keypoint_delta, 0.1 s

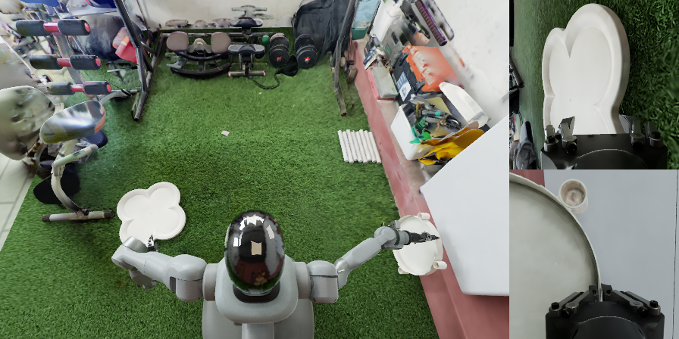R 903 1301 328, 98 20 3, 20 -98 -1, 5. L -638 1567 390, -27 53 80, 17 84 -51, 65. Camera 1641, -1 87 49, 100 1 0

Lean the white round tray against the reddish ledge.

R507507496500499498499508499 L500500500501504498499496503
